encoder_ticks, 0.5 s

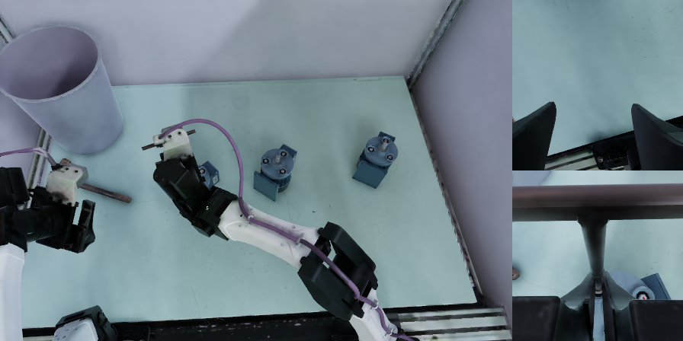R joints 58 123 97 0 31 14, 377 167 164, 84 40 -36, 43 -90 0, 7. L joints 22 59 59 -66 16 33, 199 355 175, 48 -12 -87, -25 -97 0, 70. Camera -41 -21 926, 47 0 -88, 4 -100 2
2713,3450,3154,2053,2400,2207,7,2294,2720,2719,1296,2229,2422,70

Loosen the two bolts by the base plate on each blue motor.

2713,3474,3158,2044,2393,2205,0,2294,2720,2719,1296,2229,2422,70
